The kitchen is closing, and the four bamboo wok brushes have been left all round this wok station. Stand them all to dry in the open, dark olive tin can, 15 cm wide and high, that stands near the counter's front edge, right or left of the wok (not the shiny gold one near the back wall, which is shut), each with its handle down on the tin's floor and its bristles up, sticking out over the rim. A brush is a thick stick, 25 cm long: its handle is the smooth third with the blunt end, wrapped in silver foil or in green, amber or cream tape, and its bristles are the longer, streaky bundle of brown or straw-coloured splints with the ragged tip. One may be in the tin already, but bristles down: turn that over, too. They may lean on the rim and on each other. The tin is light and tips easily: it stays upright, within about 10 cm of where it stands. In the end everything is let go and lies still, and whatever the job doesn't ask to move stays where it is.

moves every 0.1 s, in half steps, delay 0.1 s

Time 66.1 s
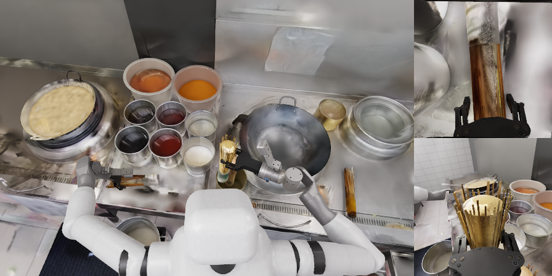C557 R518719372412509546547511588054e626722278 L392817389533593517501518402071e394717310

R548554488508518502490e503490430 L501506498
R541548489506516501490
R543546497507512499490
R553544507512514495490
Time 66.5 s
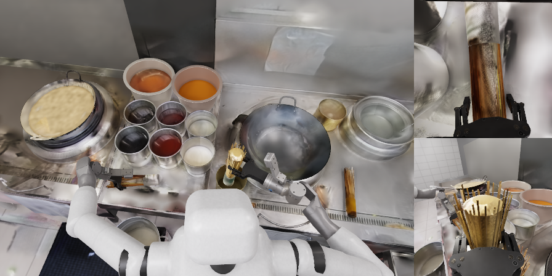C557 R527728370417504556556506583054e627720267 L392818389534593517502517402071e395719312

R550542510507514495490
R529546505504506498490
R518554505
R509568505
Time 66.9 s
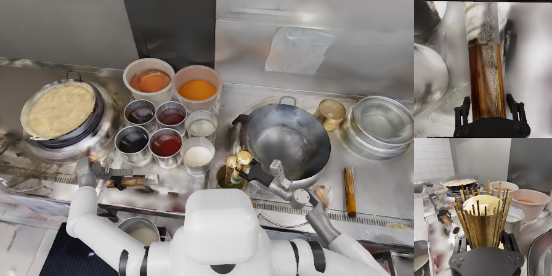C557 R535736372421503562562499579054e626721262 L393818389534592517502517402071e395719312

R504570505
R502564504
R506564506
R508570507
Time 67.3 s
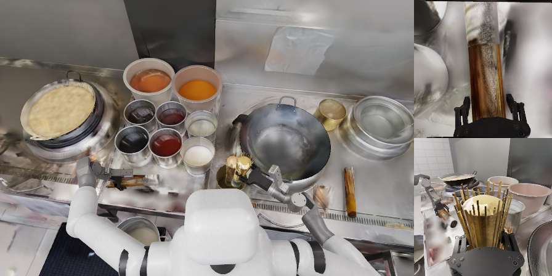C557 R537749374421503562562499579054e623726263 L393818389534592517502517401071e395719312

R507576508
R504550505
R504548505
R504552505e476530502
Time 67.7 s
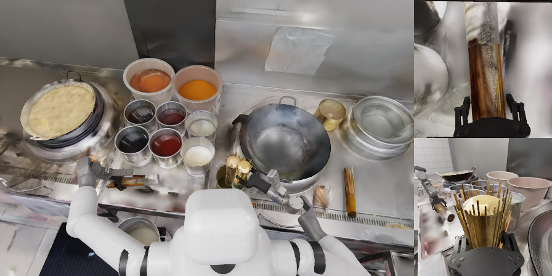C557 R538761375421503562562499579054e619732264 L393818389534592517502517401071e395719312

R503554502
R503540502
R502534501
R500524500
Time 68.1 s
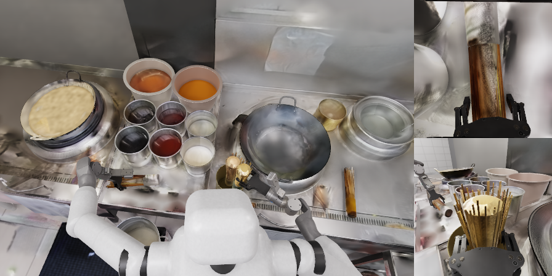C557 R540770376421503562562499579054e615737265 L393818389534592517502517401071e395719312

R498520499
R498518499
R499518497
R499514497
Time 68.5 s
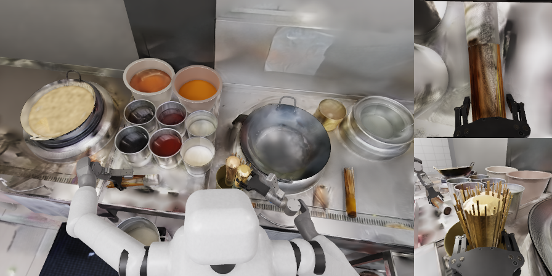C557 R540774377422503562562500579054e613739266 L393818389534592517502517401071e395719312

R499514497
R499514497
R499514497
R498514496
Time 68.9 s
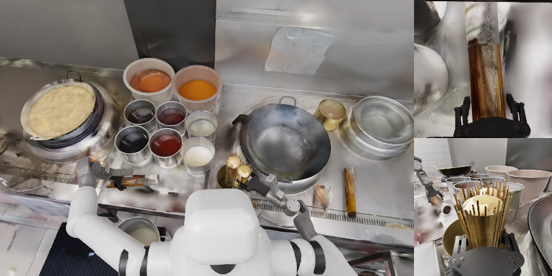C557 R540776377421503562562500579054e612740267 L393818389534592517502517401071e395719312

R498510496
R498504496
R498502496
R498502496
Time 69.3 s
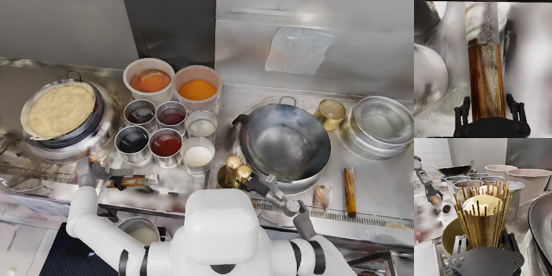C557 R540778377421503562562500579054e612740267 L393818389534592517502517401071e395719312

R498502496
R498502496
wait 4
R500500500498500499516 L500500500500500500460
R500500500498500499516 L500500500500500500460
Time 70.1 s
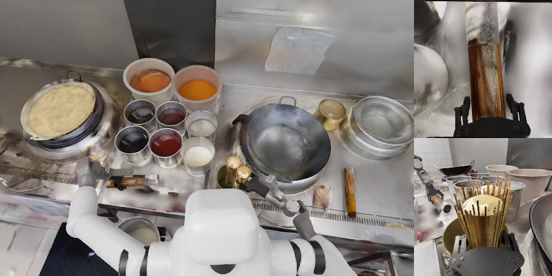C557 R540778377421503561561500579054e612740267 L393818389534592517502517401065e395719312

R500500500500500500513 L500500500500500500460
L500500500500500500460
L500500500502500501460
L500500500502500501460
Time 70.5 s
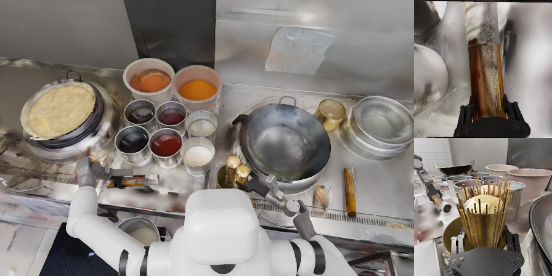C557 R540778377421503561561499579068e612740267 L393818389534592517502517402050e395719311

hold
R522500481 L493480501499498506490
R547502462 L487460499500496512490
R547504465498502499500 L489456503501498510490
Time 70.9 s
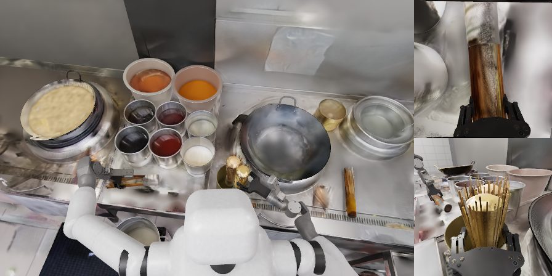C557 R543778374421503561561500579068e613738266 L392817389531594517503517401050e393717310

R539490464 L495452502501500510490
R535474458498498499500 L497442501502500513490
R531466449496496495500 L510438494504506514490
R522462441493496496500 L530442487506512510490
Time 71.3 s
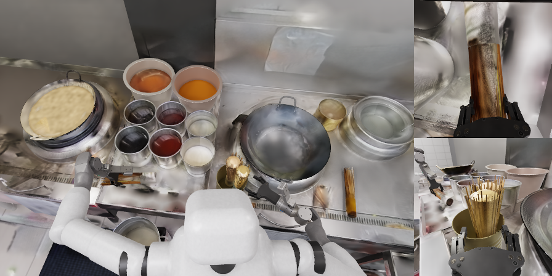C557 R551775366421505561561501579068e619730260 L390807388522596517502517401050e388711304

R521474438490500497500 L547446485508520507490
R526488439489502496500 L551446487509524508490
R522496448490502497500 L546456492509520505490
R530500455491504495500e511448472 L547456494510520503490
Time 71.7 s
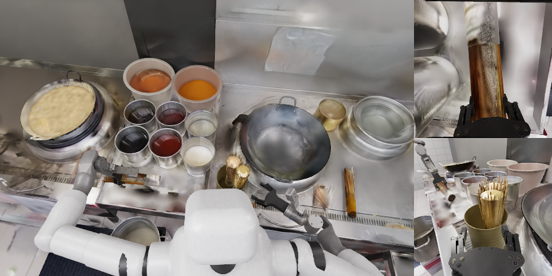C557 R556770355422511561562504578068e626715253 L398797385519596518488521403050e383704297

R542502455488506493500e509444468 L552450497511522504490
R547504453486506492500 L557446500511524504490
R553506459486506492500 L559448501511526504490
R557506464484508491500 L558448503514526503490
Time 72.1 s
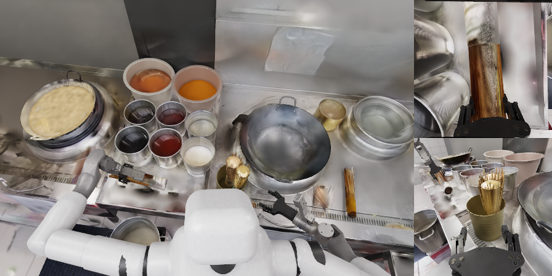C557 R565770347425519563565508575068e628704247 L409788384519596521471526408050e382701293

R558504466485508489500 L557448505514524503490
R562502471485508489500e468484438 L558448507514524503490
R568502477485510487500e461496434 L560448508514526503490
R565496486488512489500 L553452507514524503490
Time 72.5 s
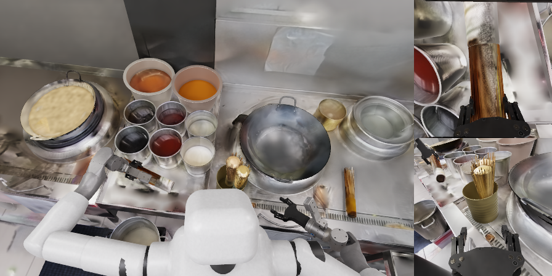C557 R577772340430532564570511571068e624698238 L420778384521594526455533417050e381699292

R565496486488510489500 L552454506514522503490
R569500484486510488500e468504459 L553454507516524504490
R565500486486510488500e462518458 L552456506514524503490
R569496495488514489500 L547462506512520502490
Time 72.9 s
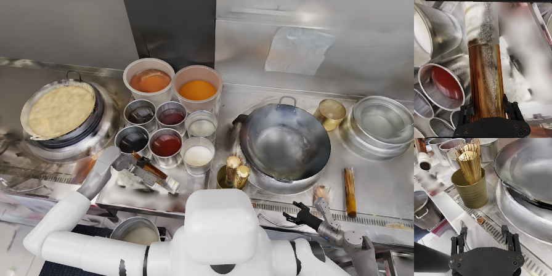C557 R590772336438545564576513564068e619696230 L430770385522593531440538429050e381698292

R572498495487512486500 L545466505514518503490
R575502489485512487500e479514481 L546468503514520503490
R551502492491508492500e472532480 L533478503509514500490
R554498503495512493500 L533480503509514500490
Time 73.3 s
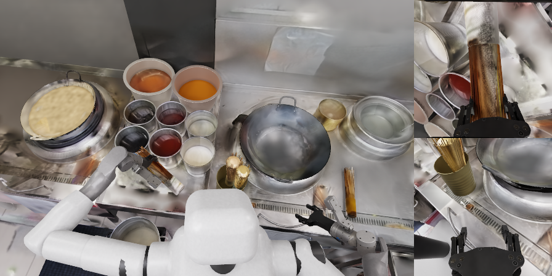C557 R604773334447557563581513557068e615697225 L438765386524591535431541441050e381698293

R565504498488514489500 L539480504512518502490
R576506495486516485500e488522493 L549478503512520502490
R550504496490510490500e483536493 L534484501509512500490
R551500508495512493500 L534486501509512500490
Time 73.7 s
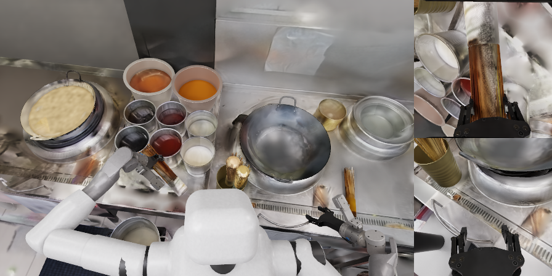C557 R616774332458566562587511548068e612701224 L444762386526589538424543451050e382699294

R566508505492516491500 L541488500510516503490
R577512502488518489500e504520509 L551488499512520502490
R552506502491512492500e499526506 L538490498509514500490
R549504511494514494500 L534494496506514501490
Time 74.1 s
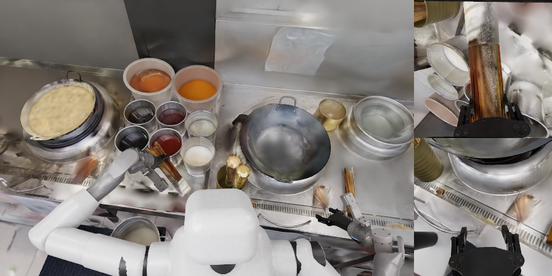C557 R628777332468573561592509538068e612704225 L451760387528587541418544463050e382699296

R562514512492518493500 L542494499510518503490
R571516513491520492500 L552494497512520502490e507520513
R548510509494512494500 L537494496509514500490e505516507
R546514512496512495500 L538496494506514501490
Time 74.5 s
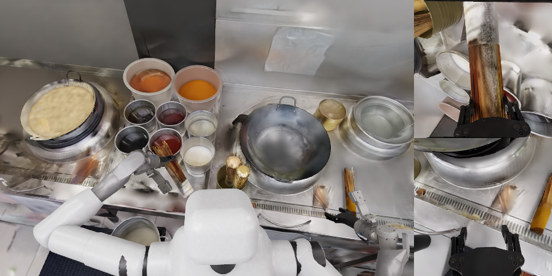C557 R640779334479578559596506526068e614707228 L458760387531585543414544475050e383702299

R559522517493518496500e513522526 L543496497510516503490
R564524520493522496500e517524530 L551496495511520501490
R543514517498514496500 L535496495507514499490
R541516516497512498500 L529498493504510500490
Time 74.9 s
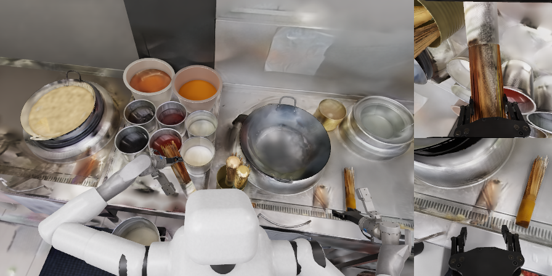C557 R651783337489581558599504513068e617710233 L466759387533583545411543487050e385704301

R557524521494518499500 L532498495506512501490
R561524523495520497500 L536498493506514501490
R560524525495520497500 L522496494504508500490
R560528527494522499500 L511496497
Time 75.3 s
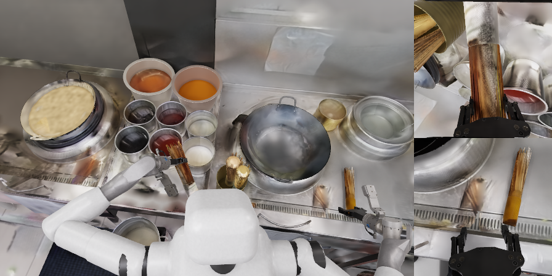C557 R663788340498583555600503500068e621712239 L470759386535582545409542495050e386705303

R561528530494522499500 L505496498
R539518520497512498500 L505496498
R538520522497512498500 L505496498
R547526527496516500500 L505498498
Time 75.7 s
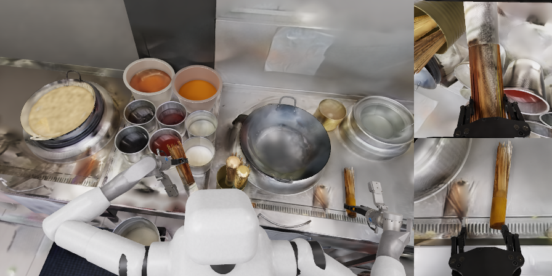C557 R673793344506585552599501487068e624715248 L471759386535582545409542496050e386705303

R544522527497514501500
R536518522498512499500
R525514517498508499500
R516512516498506499500
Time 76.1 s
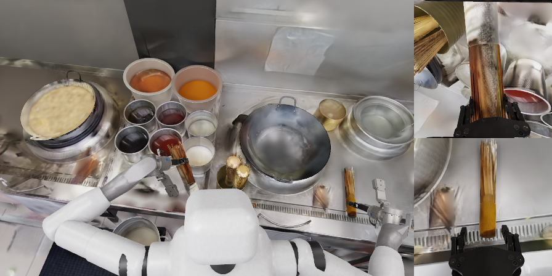C557 R681798348510587549598501478068e626717256 L472759386536582545409542496050e386705303

R514512515
R509512512
R510508510500502500500
R508508509
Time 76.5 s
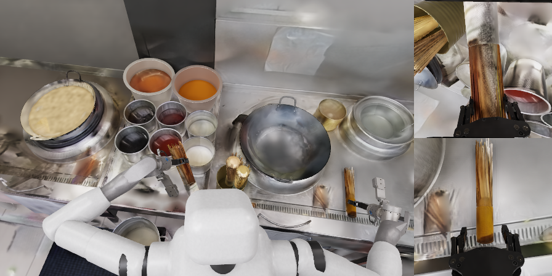C557 R684801350512587548597500475068e627718260 L472759386536582545409542496050e386705303

R507506508
R507506508500502500500
R505502507
R502502505
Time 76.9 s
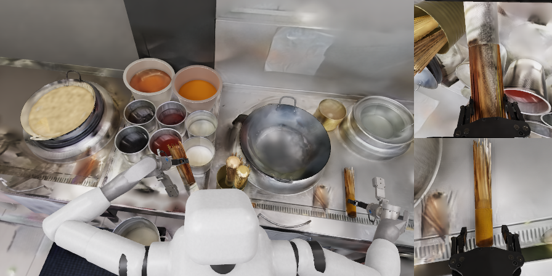C557 R685803351512587547597501474068e627719262 L472759386536582545409542496050e386705303

R500506504
R499504502
hold
hold
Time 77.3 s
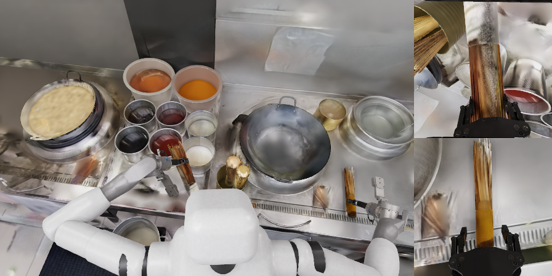C557 R684804352512587547597501474068e627719263 L472759386536582545409542496050e386705303

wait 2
R502512504 L513486501505508498490
R503526506 L526472503512518495490
R501532507 L538458506519524495490
R500530509 L544452507521528496490
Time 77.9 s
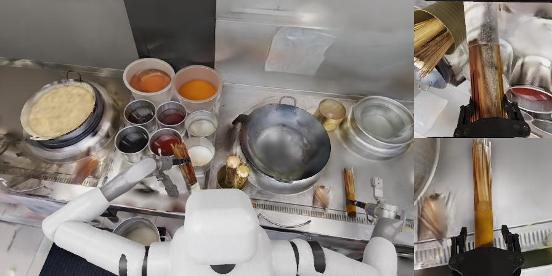C557 R685807353513587547597500474068e627721265 L475756386542578547410544507050e386705303

R502528513 L552450502522530494490
R504528514 L552448502525530493490
R503526515 L553450496524532495490
R502526517 L557450493524530495490
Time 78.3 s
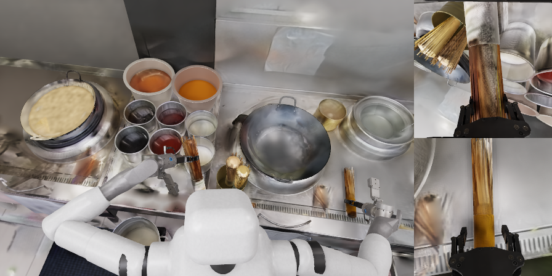C557 R686812355513587547597500474068e626723270 L486746386555568548417544534050e386704304

R502526517 L556448490524530495490
R502526517 L556450486524530495490
R503524515 L554452487525528496490e511514513
R503522515 L551454483524528498490e511516513
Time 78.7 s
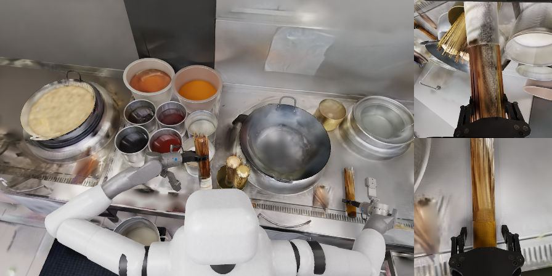C557 R686818358513587547597500474068e624726277 L497736384567558546428538558050e387705306

R501512510 L551464478524528498490
R499502506 L550470477526526499490
L551480474524526498490
L553488470524526498490
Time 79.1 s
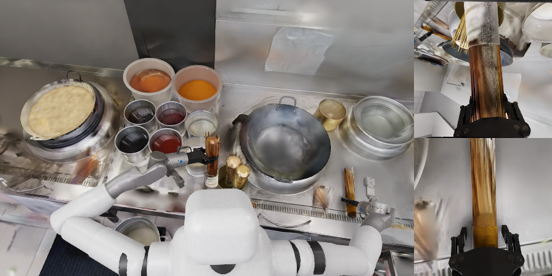C557 R687820359513587547597500474068e624727280 L507729380577549542442525578050e389708308

L555500471527524497490
L560506472529524498490
L558520478524520498490
L558528487523516497490
